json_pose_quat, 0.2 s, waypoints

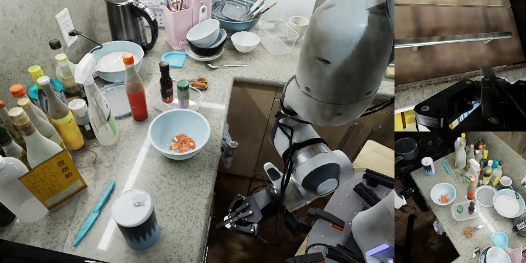R 317 236 -21, 47 74 -48, -76 62 22, 0. Camera 178 492 666, 44 -50 -74, -75 -66 0
{"arm": {"position": [0.317, 0.236, -0.021], "rotation": [0.410, -0.319, 0.800, 0.299], "gripper": 0.000}}

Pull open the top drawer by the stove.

{"arm": {"position": [0.323, 0.239, -0.030], "rotation": [0.410, -0.319, 0.801, 0.299]}}
